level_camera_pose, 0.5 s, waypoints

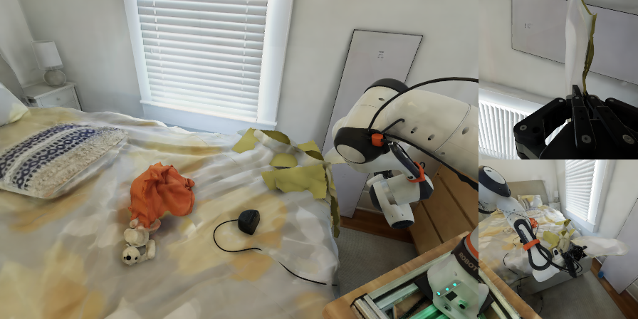R 624 592 922, 13 -15 98, 22 97 11, 5. Camera 712, 2 56 83, 100 -4 0
R656648480513485598522597511005

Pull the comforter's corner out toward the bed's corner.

R659662484516491598505599509000
